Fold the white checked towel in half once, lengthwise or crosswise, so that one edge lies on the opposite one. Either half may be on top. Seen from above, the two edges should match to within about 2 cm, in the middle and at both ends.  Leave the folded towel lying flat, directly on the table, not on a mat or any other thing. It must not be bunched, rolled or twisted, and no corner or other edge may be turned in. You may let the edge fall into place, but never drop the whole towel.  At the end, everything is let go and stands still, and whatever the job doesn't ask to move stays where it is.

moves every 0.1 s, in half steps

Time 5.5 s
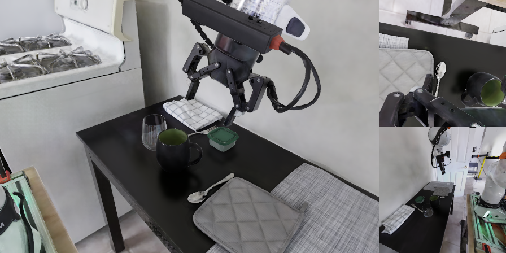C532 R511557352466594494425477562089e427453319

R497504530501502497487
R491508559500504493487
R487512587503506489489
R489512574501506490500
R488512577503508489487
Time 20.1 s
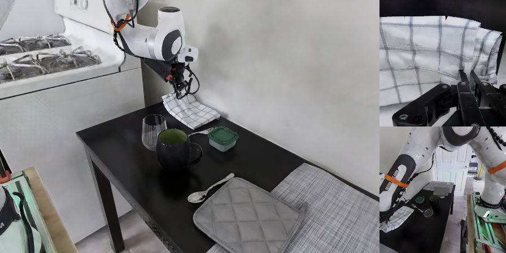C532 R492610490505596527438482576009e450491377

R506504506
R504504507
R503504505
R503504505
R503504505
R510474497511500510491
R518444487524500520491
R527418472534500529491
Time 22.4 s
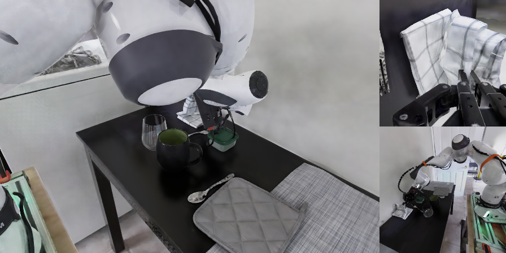C532 R517605461466554577466417544009e491506326

R506504487504494502491
R503508486501494502491
R502508487501494502491
R501512486501494502491
R498512489501494502491
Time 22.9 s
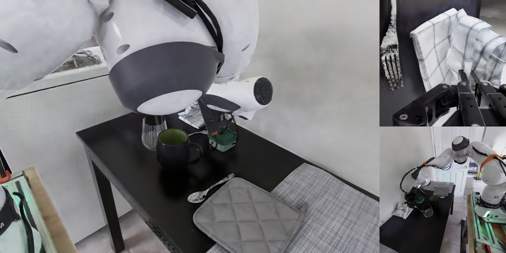C532 R520607459467553578467416543009e492509324

R498512489501494502491
R497512490499494503491
R497512490499494503491
R497512490499492503491
R495508491500492500491
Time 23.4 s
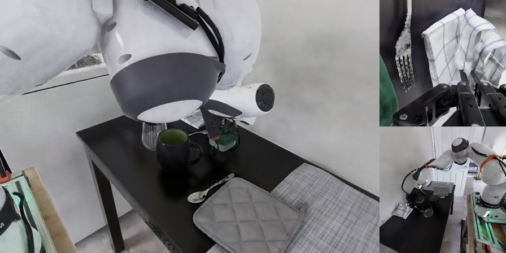C532 R521610457467553578467416543009e492510324

R494502494500492500491
R491498496500494500491
R492496498498494501491
R492496498498494501491
R492496498498494501491
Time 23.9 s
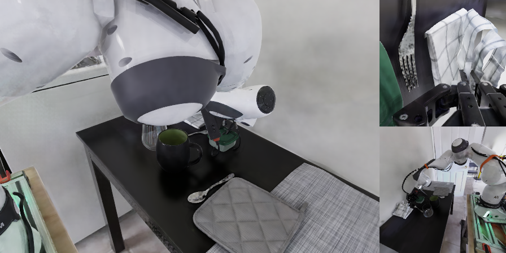C532 R521611457466552578467416542009e492511323

R492496498498494501491
R493498497
R495500496
R496500498
hold
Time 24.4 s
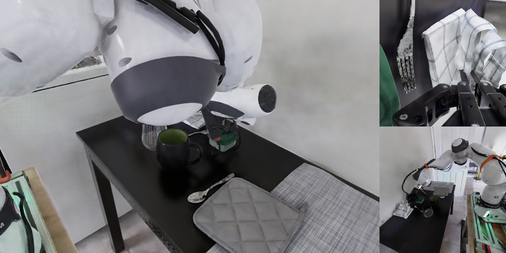C532 R520610457464552577466416541009e492511323

hold
hold
hold
R499500498500500500514
R499500498500500500513
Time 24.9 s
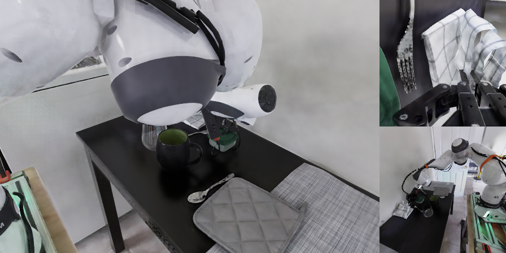C532 R520610457464552577466416542013e492511323

R499500498500500500513
R499500498500500500505
hold
hold
hold
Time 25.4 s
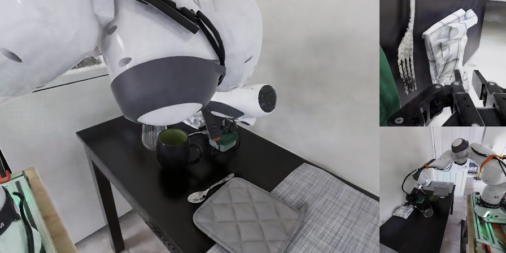C532 R520610457464552577466416542022e492511323

hold
hold
hold
hold
R513486483499500498500
R525472468496500498500
